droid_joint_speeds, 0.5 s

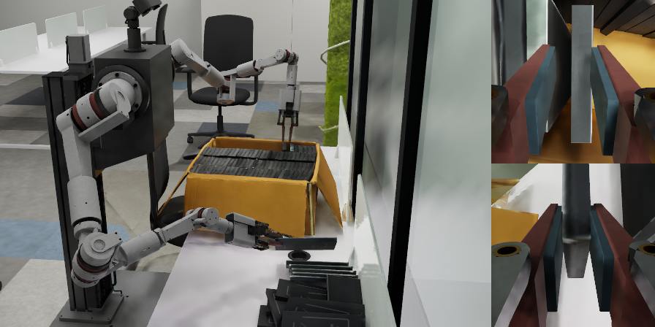R joints 121 -41 -143 -115 32 33 80, 452 -175 111, 68 56 -47, 7 -69 -72, 13. L joints -122 -37 116 -111 -82 101 48, 454 446 240, -5 -33 -94, -100 -3 6, 19. Camera 519 -1712 919, -10 93 -34, 99 10 0

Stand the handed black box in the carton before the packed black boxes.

[0.26, 0.06, -0.11, -0.19, 0.03, -0.14, -0.35, 0.91, -0.27, -0.19, -0.02, 0.14, -0.40, 0.04, 0.02, 0.70]
